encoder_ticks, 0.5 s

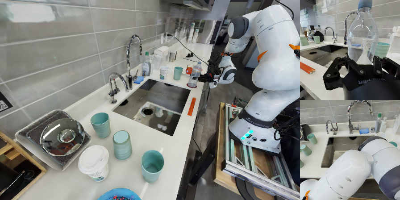R joints -54 51 -22 -112 88 69 17, 373 -370 263, 87 50 4, 50 -87 0, 66. Camera 276 611 681, 35 -72 -60, -88 -48 5
1429,2626,1796,769,3052,2828,2238,66

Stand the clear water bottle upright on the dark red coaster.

1435,2625,1792,768,3053,2836,2239,88
